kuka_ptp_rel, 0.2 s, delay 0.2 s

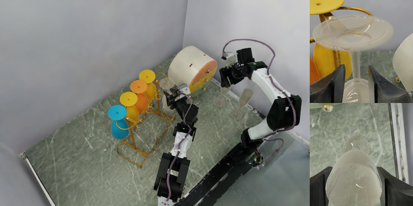R joints -29 76 65 -44 -12 -17, 291 -439 187, 59 -10 -80, -15 -99 1, 53. L joints -60 114 79 48 -47 6, 393 -105 294, 97 -19 16, -21 -98 8, 28. Camera -65 369 1153, 43 -37 -82, -65 -76 0

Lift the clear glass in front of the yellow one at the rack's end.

R: PTP_REL {A1 0.14, A2 -0.01, A3 -0.04, A4 0.08, A5 0.05, A6 0.07}
R: GRIP(37.6)
L: PTP_REL {A1 -0.04, A2 0.19, A3 -0.01, A4 0.61, A5 -0.29, A6 0.28}
L: GRIP(18.2)
